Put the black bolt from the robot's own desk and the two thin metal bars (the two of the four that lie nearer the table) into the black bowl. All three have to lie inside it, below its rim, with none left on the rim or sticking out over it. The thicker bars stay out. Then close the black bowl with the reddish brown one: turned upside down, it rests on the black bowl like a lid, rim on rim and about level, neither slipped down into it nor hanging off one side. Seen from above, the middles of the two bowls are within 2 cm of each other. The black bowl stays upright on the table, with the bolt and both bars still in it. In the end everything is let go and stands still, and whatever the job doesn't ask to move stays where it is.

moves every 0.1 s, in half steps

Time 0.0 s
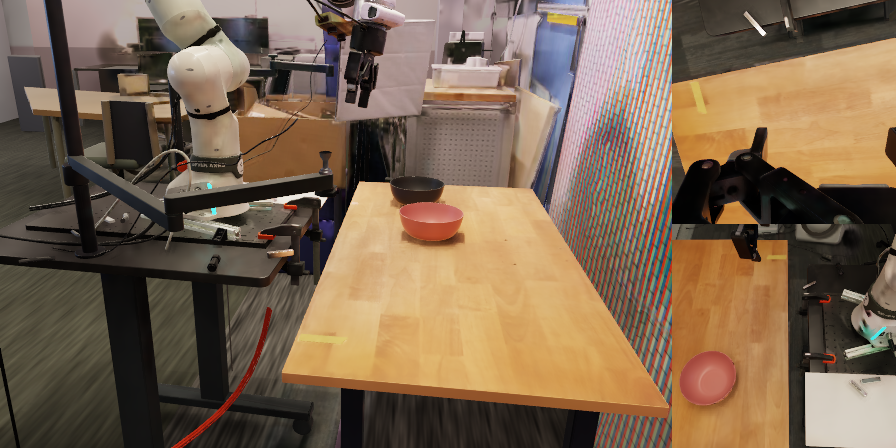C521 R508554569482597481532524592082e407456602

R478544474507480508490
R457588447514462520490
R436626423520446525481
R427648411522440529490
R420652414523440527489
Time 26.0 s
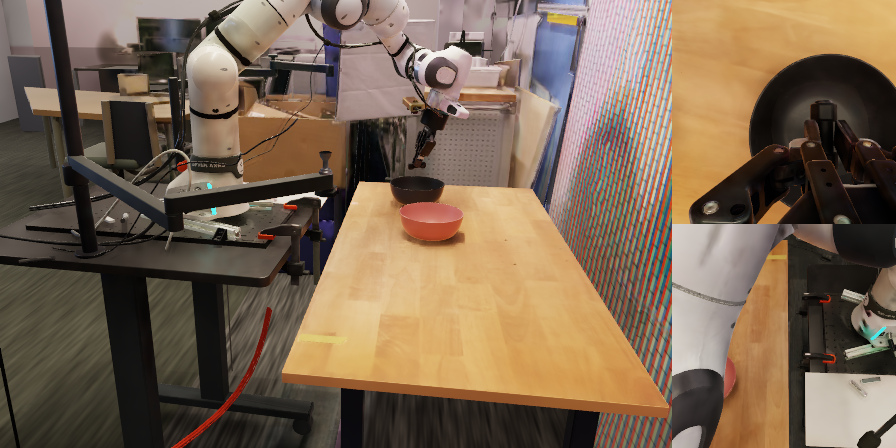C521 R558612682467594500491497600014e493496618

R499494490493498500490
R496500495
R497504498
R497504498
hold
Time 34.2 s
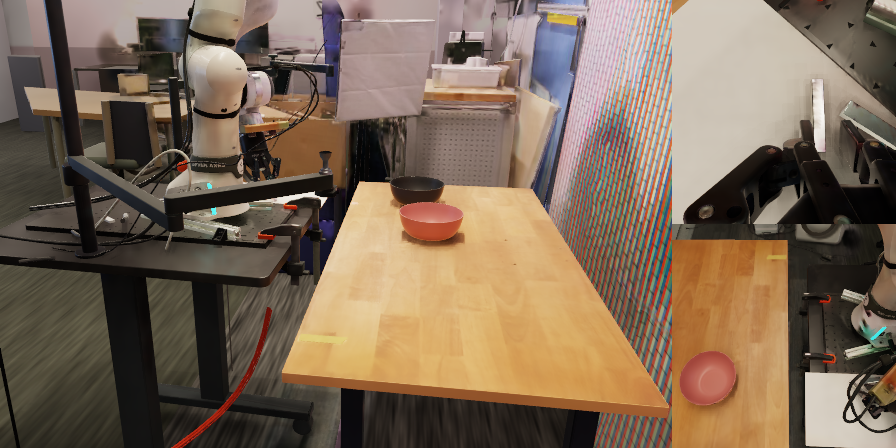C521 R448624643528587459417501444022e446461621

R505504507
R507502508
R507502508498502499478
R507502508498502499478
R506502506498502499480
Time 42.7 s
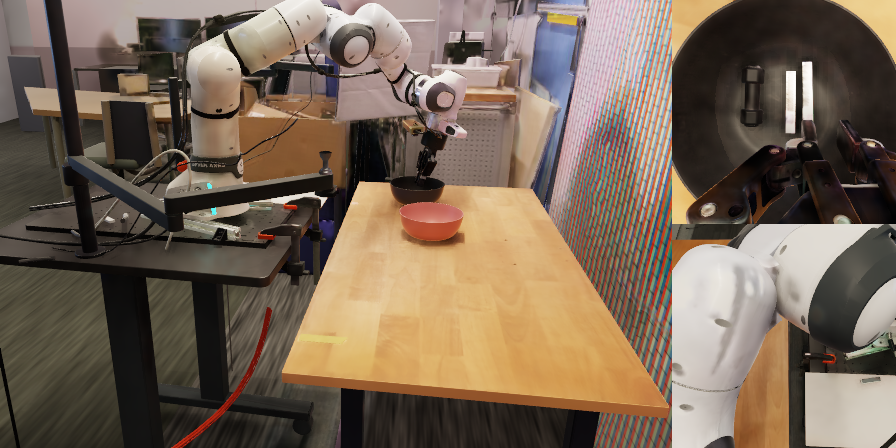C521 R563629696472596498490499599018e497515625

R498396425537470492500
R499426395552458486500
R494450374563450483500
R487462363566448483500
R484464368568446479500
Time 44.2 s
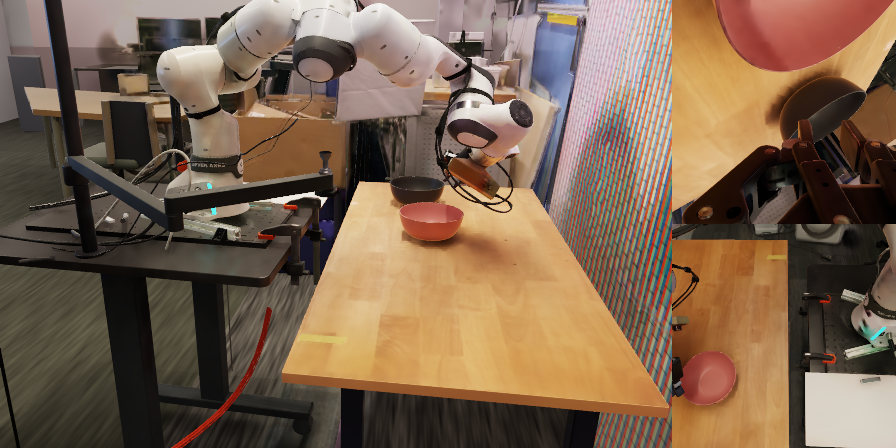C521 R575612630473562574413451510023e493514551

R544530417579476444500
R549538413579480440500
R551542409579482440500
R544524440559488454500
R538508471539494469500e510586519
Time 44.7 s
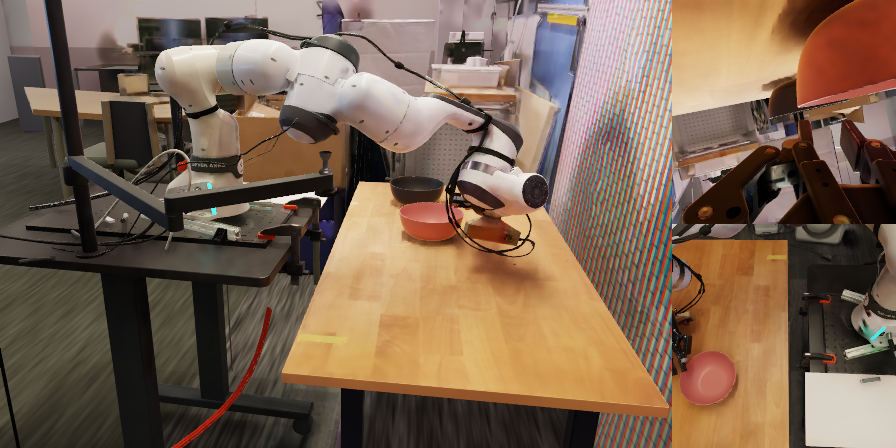C521 R580623613478535591403479484023e490540542

R529490498522498483500e511540520
R524474510513496486500
R522464513507496488500
R518464508506498490500
R510474503504498493500
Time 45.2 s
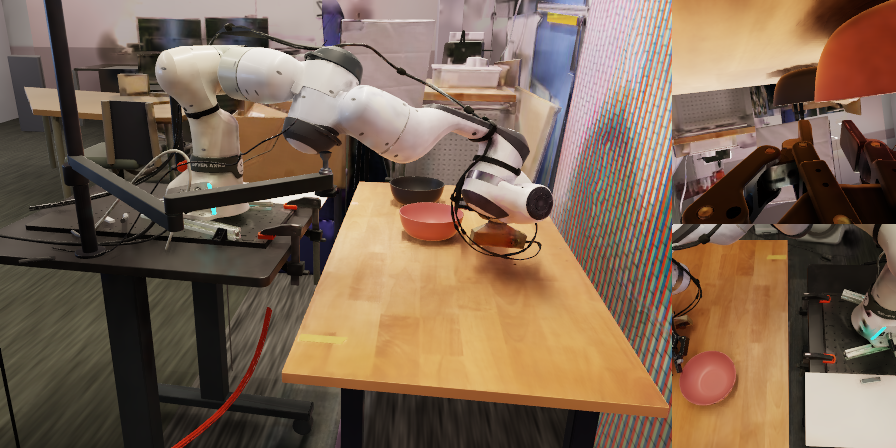C521 R583622614479531593403486482023e491545545

R500488496
R497496494
R496500495
R495502497
R494504499
R494504499
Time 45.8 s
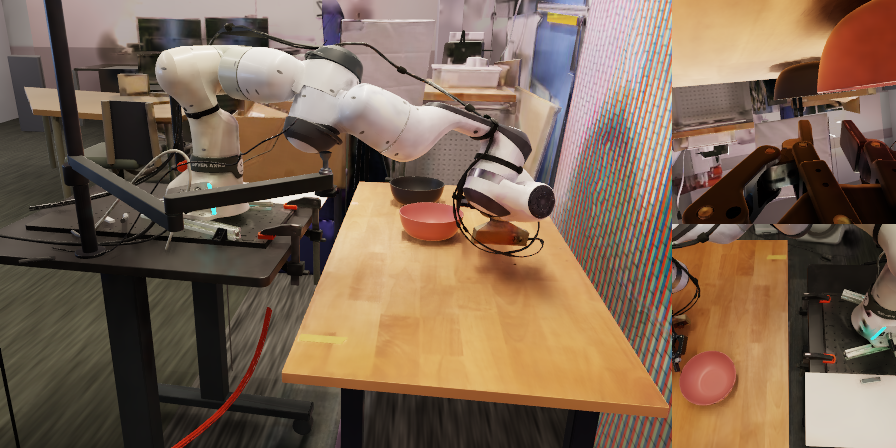C521 R584620614479530593402488482023e492545545

R494502499
R494502499
R496500500
R496500502
R496498502
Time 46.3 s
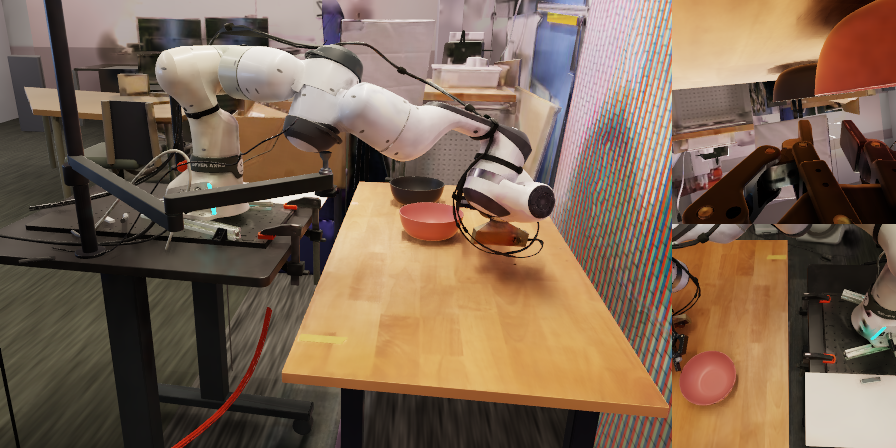C521 R583621613478531593403487482023e492544545

R496500502
hold
hold
hold
hold
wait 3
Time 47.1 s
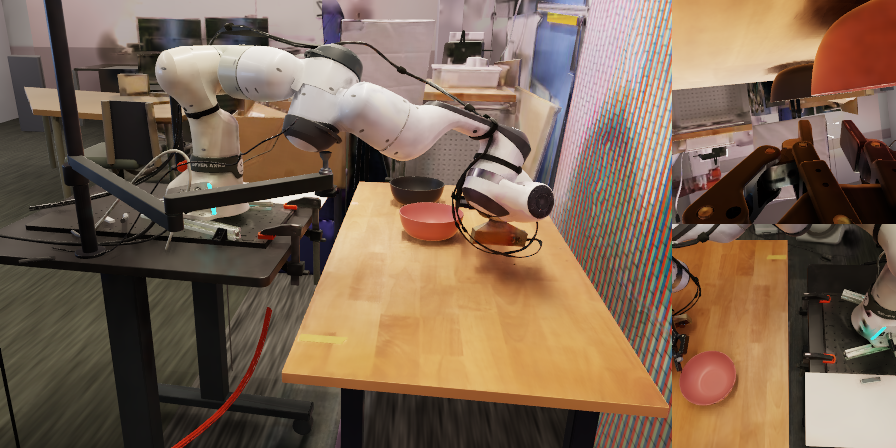C521 R583621613478531593403487481023e491544544

R503500502
R503500502
R501514514
R498528527
R498538538
R496546546e515506525
R498542552503502499494e519502527
R497538554500502500494
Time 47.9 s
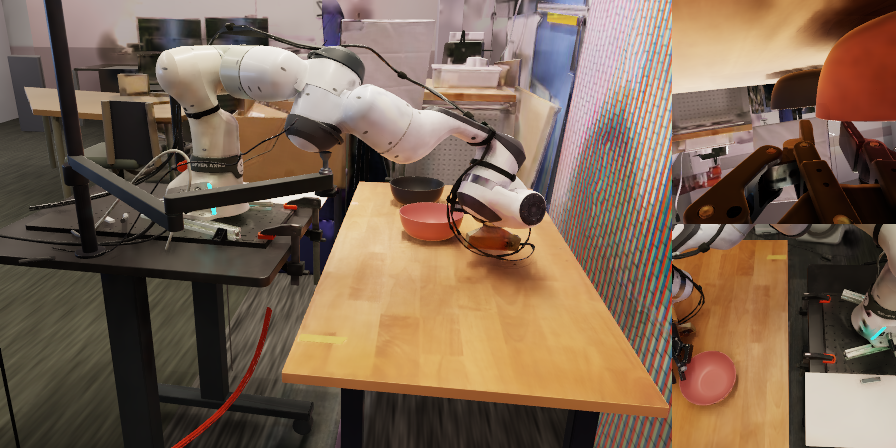C521 R581625619478529593403487481022e492545546

R499524537
R502510520
R504502505
R504500500
R503502499
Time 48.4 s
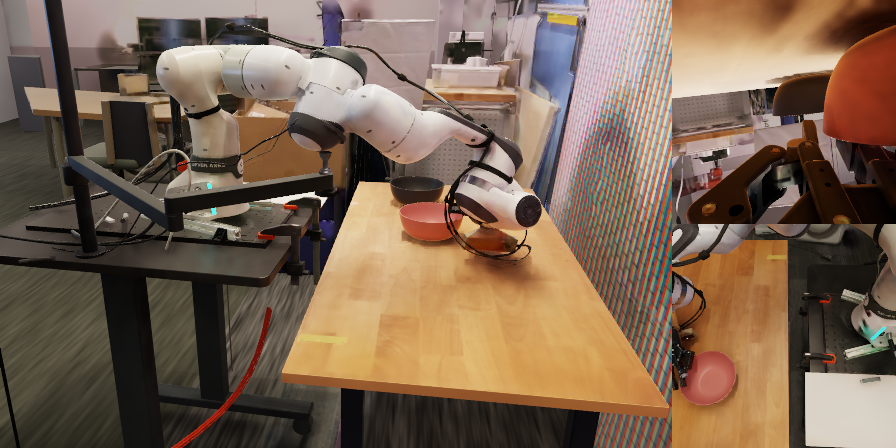C521 R581628623479529593403487482017e494545548

R502504504
R501504505498500499482
R501504505500500500482
R500502504500500500485
R502502501500500500495
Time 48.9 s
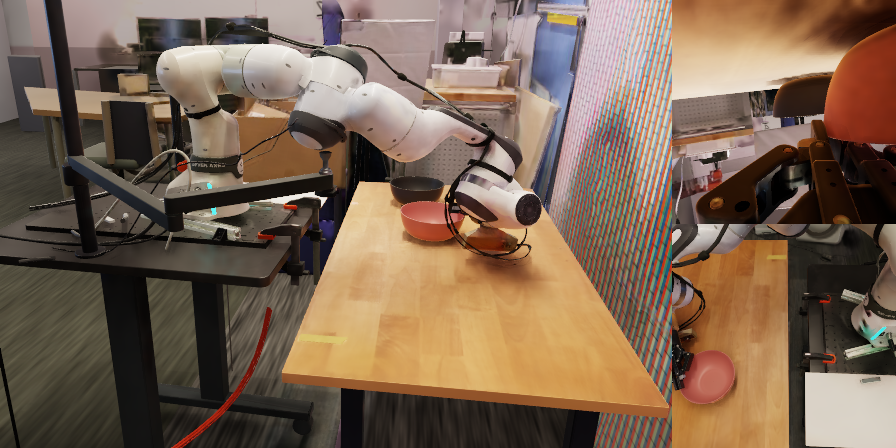C521 R581628623479530593403487482004e494544548

hold
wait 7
R501480498
R501460498
R499444502498502511496
R495432504497504521496e501438494
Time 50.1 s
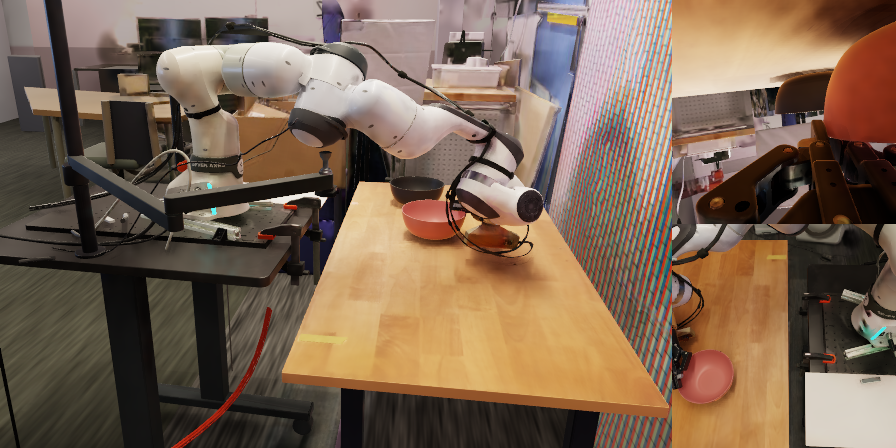C521 R582625623479530593402486483004e494542548

R487440511490510550496e507436504
R478454515485514574496
R463464527479514592496
R455468538478514601496
R445468551477514603496
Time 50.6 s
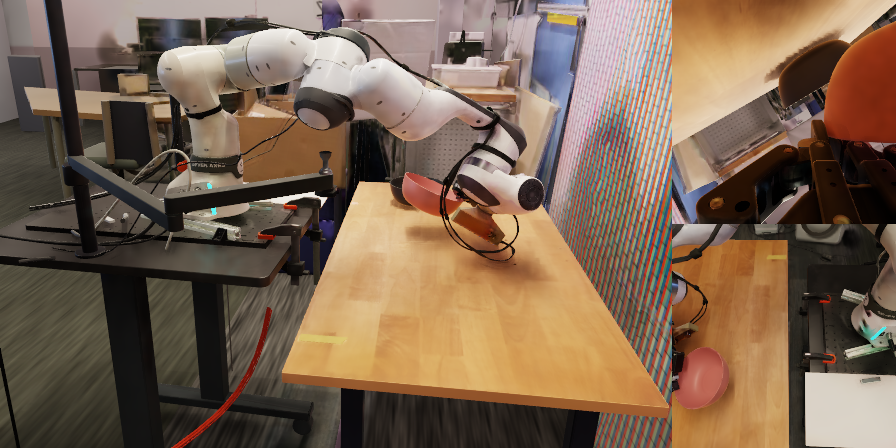C521 R581620627477530593418443497004e496534551

R439468557476514604496
R432466565474514605496
R428466569471514606496
R424466576469514605496
R421468581467514604496
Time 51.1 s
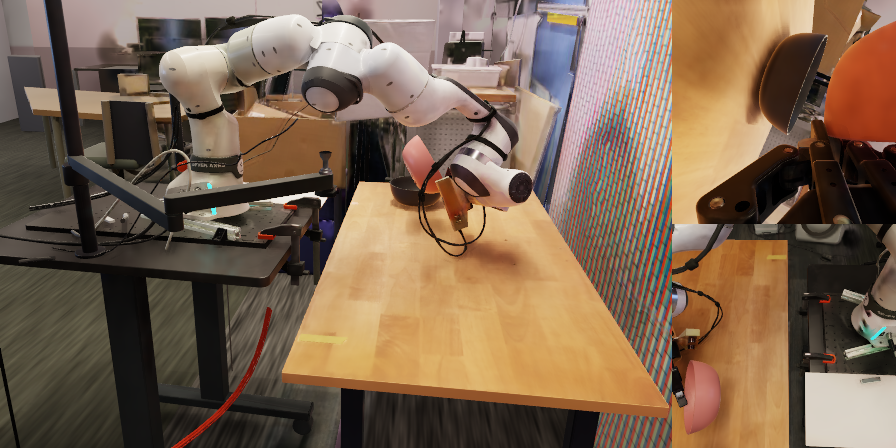C521 R571617640469526591468406516004e499527557

R419470584466514603496
R418472589463514603496
R418472589461514602496
R417472591460512601496
R418472589458512600496
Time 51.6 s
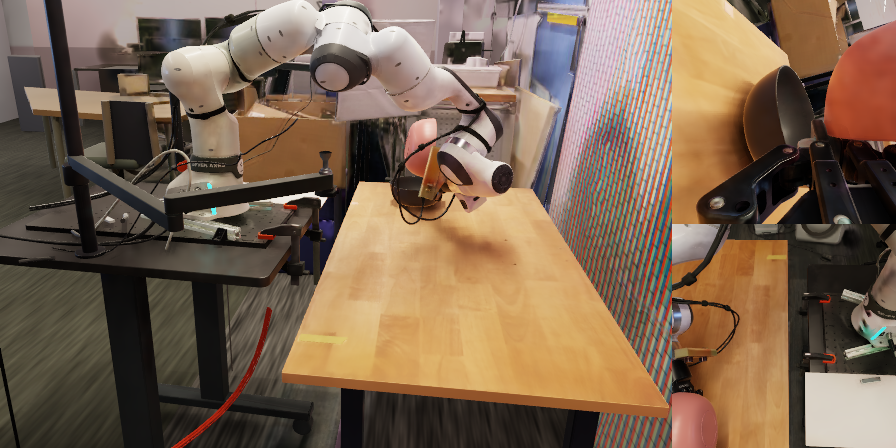C521 R561615654463524590525409534004e501519564

R419472587458512600496
R422472582456512599496
R424472579455510601496
R431472571453510600496
R436472567453510600496
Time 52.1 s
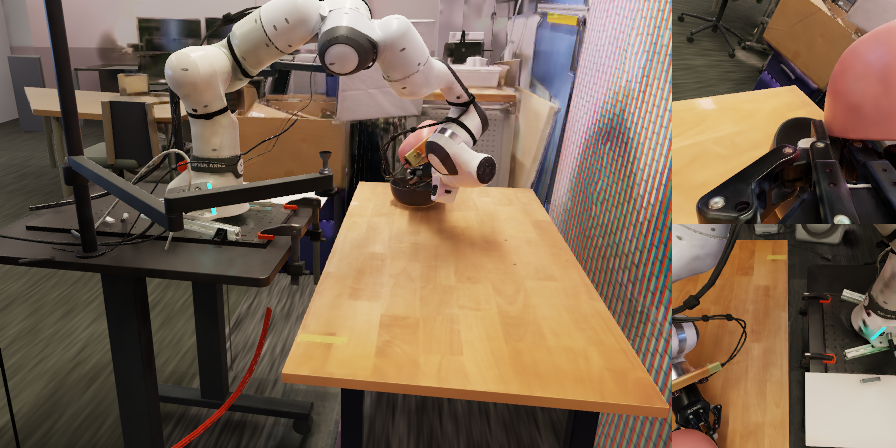C521 R549612671456522587576458549004e503513575

R441470558452508599496
R443468550452508599496
R451464536452506599496
R456462528453506600496
R465466517468502574496
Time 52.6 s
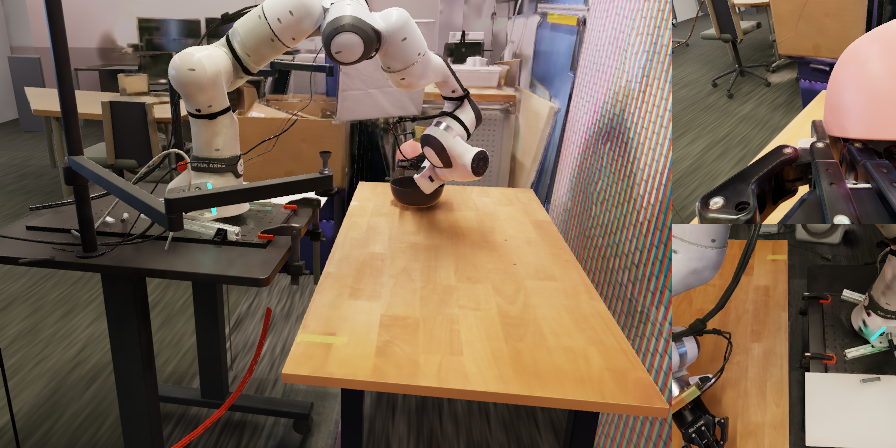C521 R544611678451522585587516546004e503510582

R473470510482498547496
R478474506494496526496
R480474507499496518496
R482476508503494515496
R479474509503494515496
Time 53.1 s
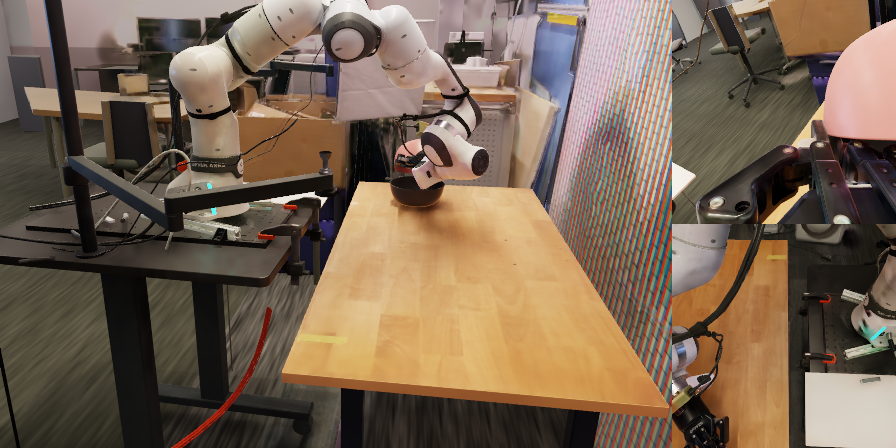C521 R543609678449520584584534543004e503509584

R483480509503496511496
R491488508501498505496
R496492507
R499494506
R501496503
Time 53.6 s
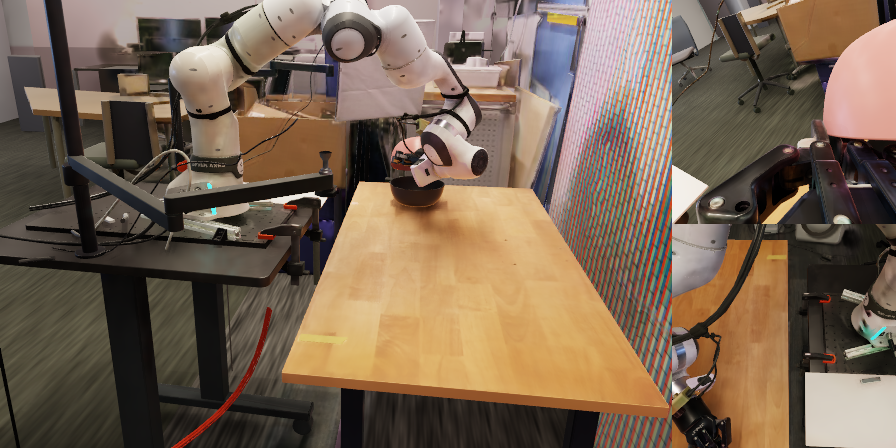C521 R541607679447518583582537544004e503509584

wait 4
R502520497
R502540497499502502496
R503560495500502504496
R503578495
R505570496
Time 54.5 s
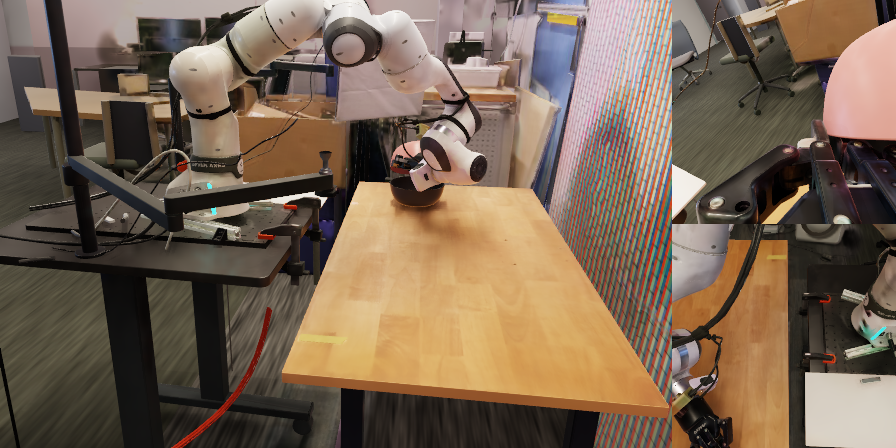C521 R541611678448516584581539543004e504511584

R505556499
R504546500
R504544500
R502540501
R500540500496498495496
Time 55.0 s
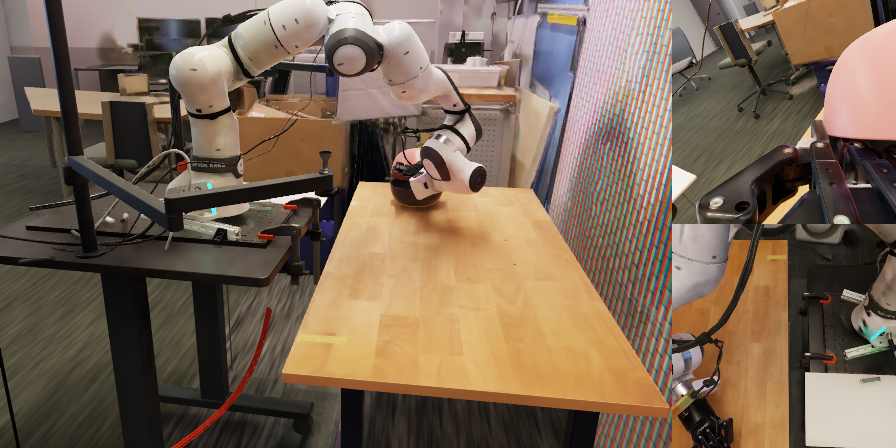C521 R541615678449515584581540543004e505516583

R498540499496498495496
R498542499496498495496
R498542499496498495496
R500544500496498495496
R500542500496496495496
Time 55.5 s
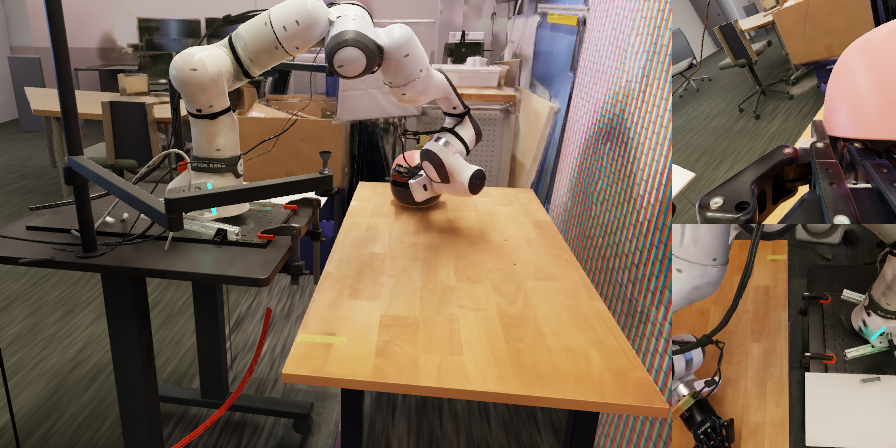C521 R541616678449515585581540542004e505517583

R500538500497496494496
R500536500497496494496
R500532500496496495496
R498532499496496495496
R498532499496498495496
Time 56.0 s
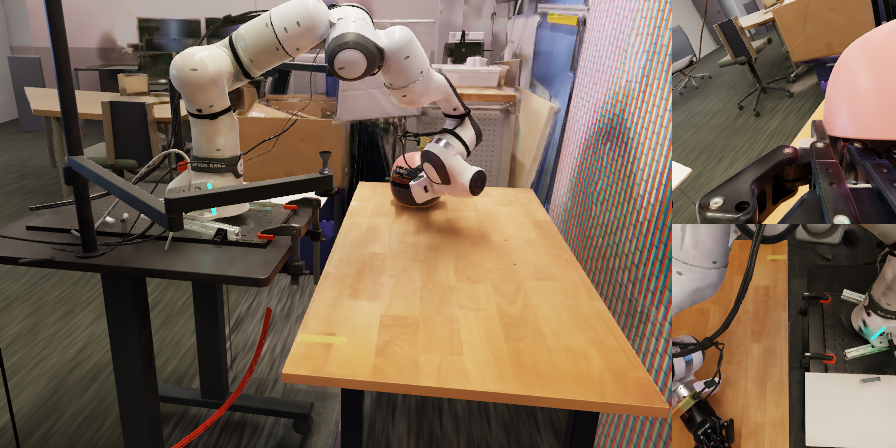C521 R541618678448516584581540543004e506518584

R498528499
R500520500
R500510500
R503504499
hold
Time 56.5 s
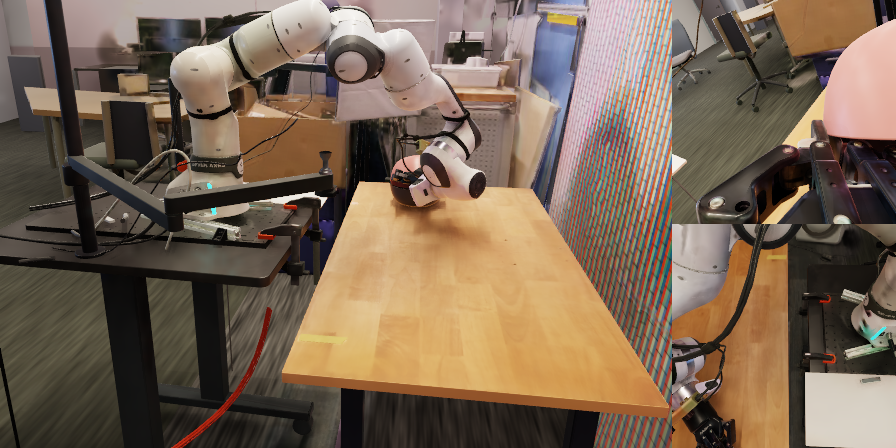C521 R541621678448517584581539543004e506520585

hold
R502502501500500500514
R500502500500500500510
R500502500500500500509
hold
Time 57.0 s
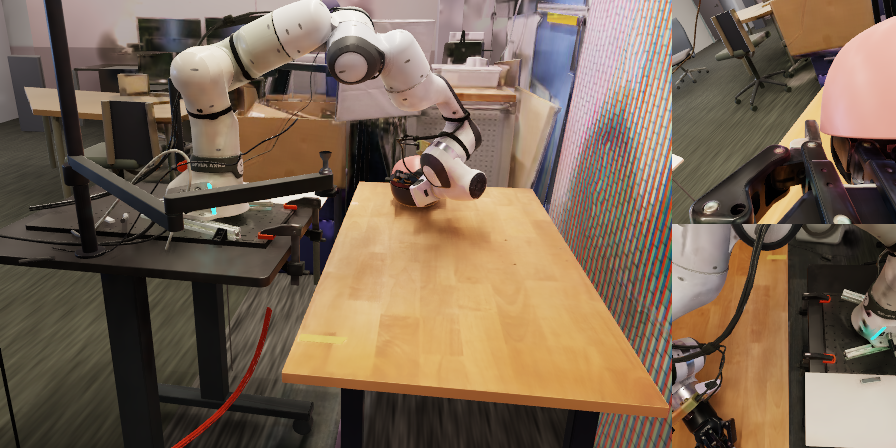C521 R541621678448517584582539542013e506520585

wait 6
R500496496
R502496492
R509496480
R515494470
R523492456
R526490448
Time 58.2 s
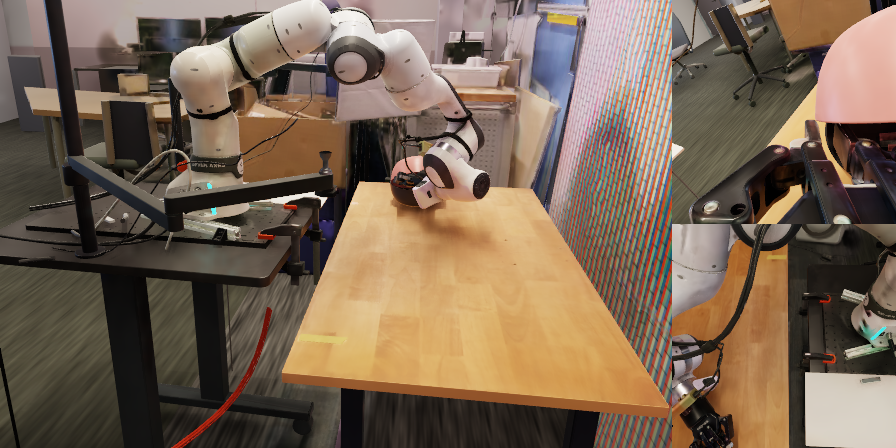C521 R543622675448519583582539542013e506520584

R533488436
R536488431
R537486436507498492500
R535484444510498478500
R528478463516496456505
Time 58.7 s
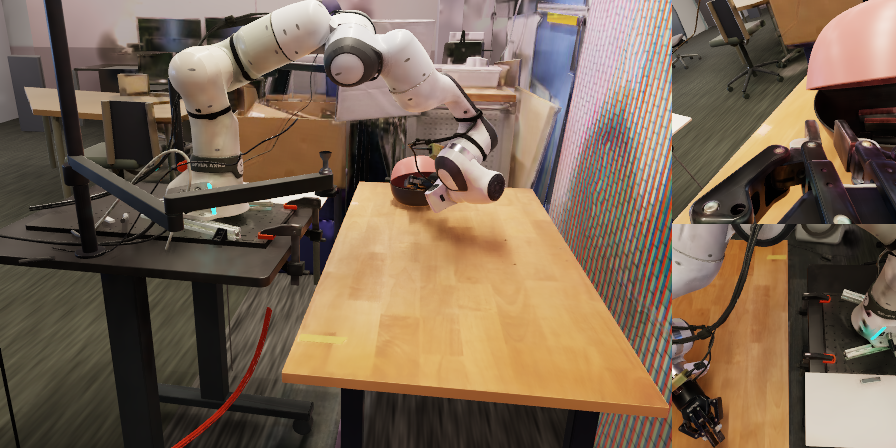C521 R551622663450522584585531543014e505521580

R522472478521494440505
R519468488521494429506
R514464492520494422500
R506462494519494419505
R500462493519496419500
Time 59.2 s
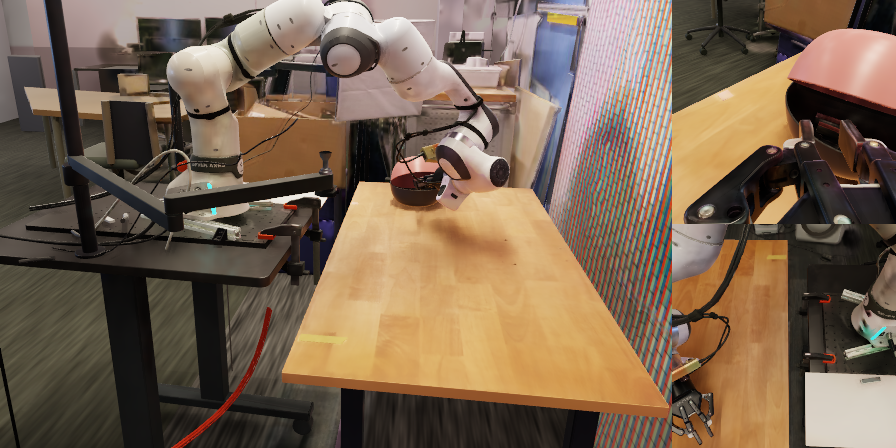C521 R558619661459531586586482548023e503515576

R494464494515492418512
R492464498512488419510
R492466502508484419520
R492466507505482420512
R491468508503482419523
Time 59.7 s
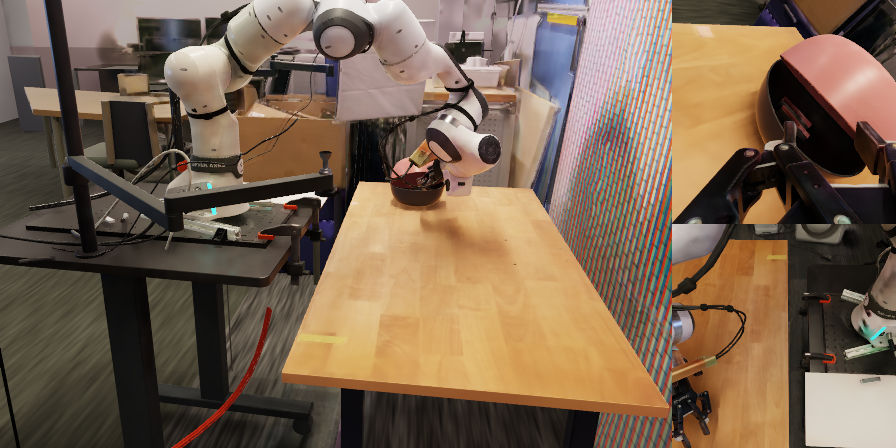C521 R561615662470541586563441550044e500506573

R490470510502480418514
R490470510501480419525
R490470510501480419517
R490474513501482419521
R488476516501484422512
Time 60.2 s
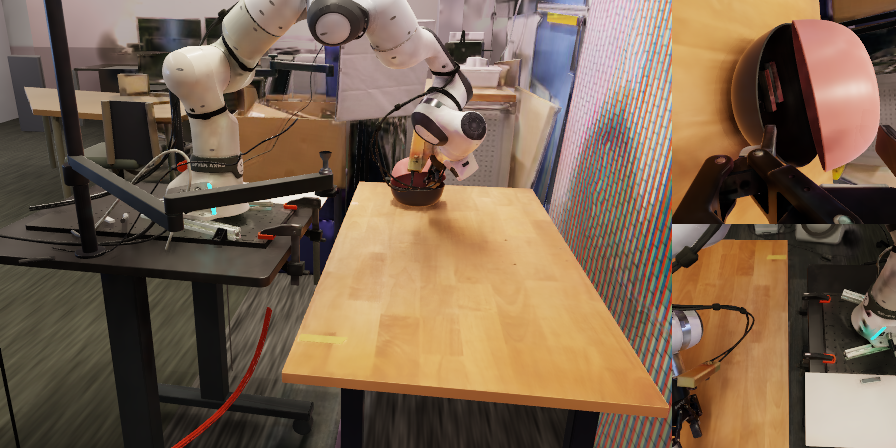C521 R564612667485552584512417554075e496498572

R482490536503490446511
R476504553503494471500
R476512565503498488500
R482516575503502495500
R489512558
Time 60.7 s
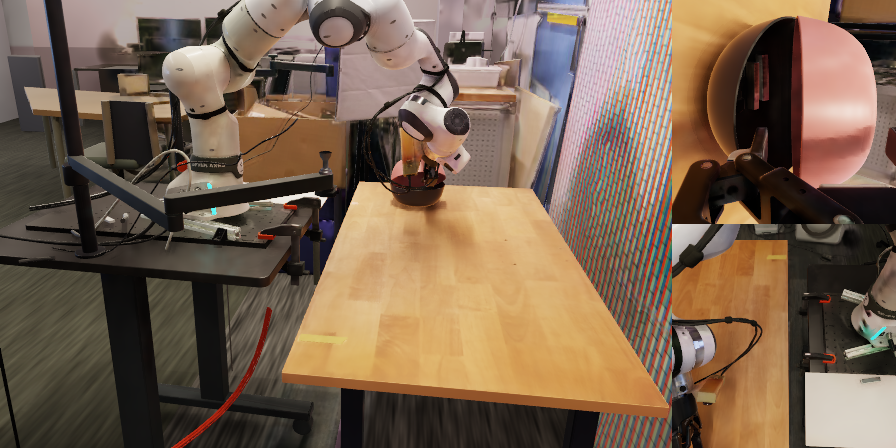C521 R561613675490554584494416554082e496498573

R496506535
R504498514
R511492502503506499500
R512490500503506499500
R508490502
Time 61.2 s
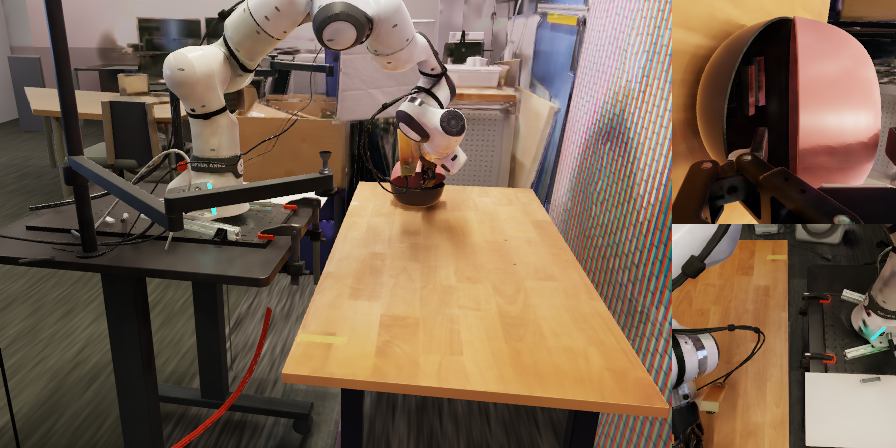C521 R561614679491554584495416553082e498500574

R503492502
R499496502
R496500502
R495502501
R495502501
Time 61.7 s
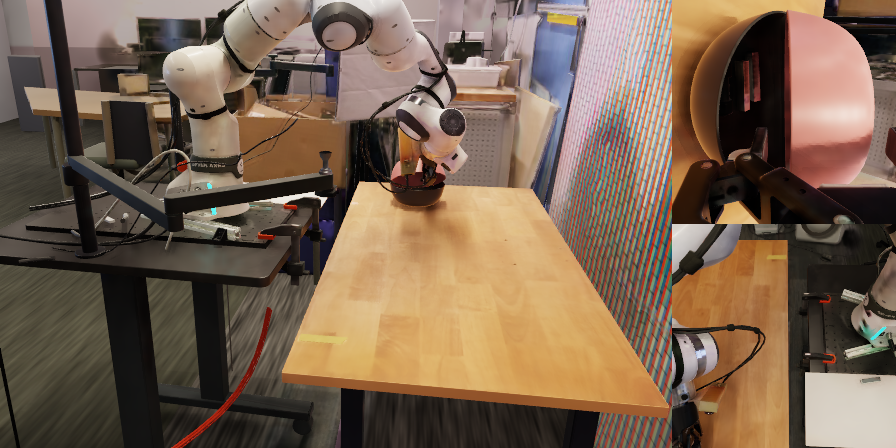C521 R561613680492553584495415553082e497500574

R496502500
R497502498
R497500498
R497500498
R497500498
R497500498
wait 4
R499500506500498500500
R499500513500494500500
R500502521500492500500
R500506523500490500500
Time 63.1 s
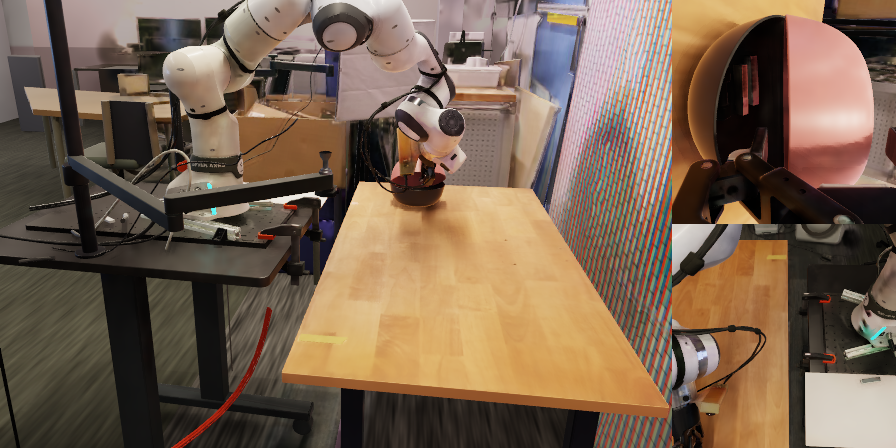C521 R561613680491553585495415553082e498500574

R503512515500492500500
R508518507502494501500
R510522494506496501500
R513524486508496502500
R514522480512496503500
